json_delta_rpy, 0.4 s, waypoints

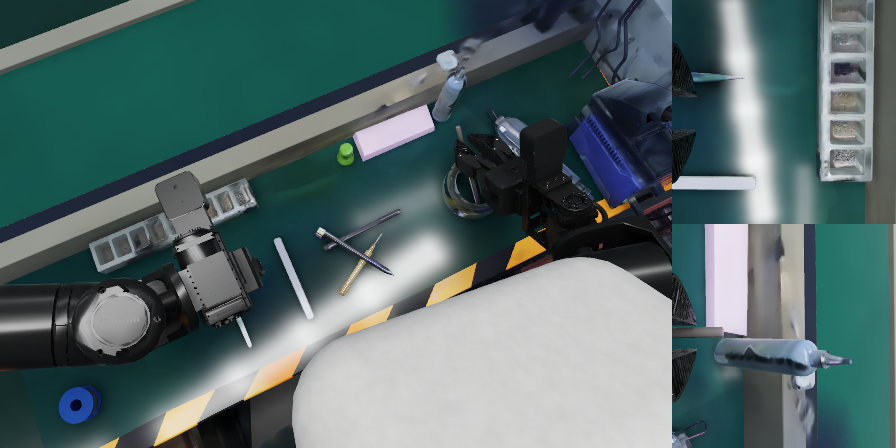R 452 -180 82, 75 27 -60, 34 -94 0, 16. L 256 199 93, 16 6 -98, 35 -94 0, 23. Camera 148 58 846, 23 -2 -97, -7 -100 0

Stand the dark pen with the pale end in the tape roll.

{"right": {"position": {"x": 0.1, "y": 2.0, "z": 0.0}, "rotation": {"roll": -0.3, "pitch": 0.0, "yaw": 0.8}, "grip": 0.19}, "left": {"position": {"x": -0.6, "y": -0.1, "z": -0.5}, "rotation": {"roll": -0.3, "pitch": -0.2, "yaw": -0.1}, "grip": 0.26}}
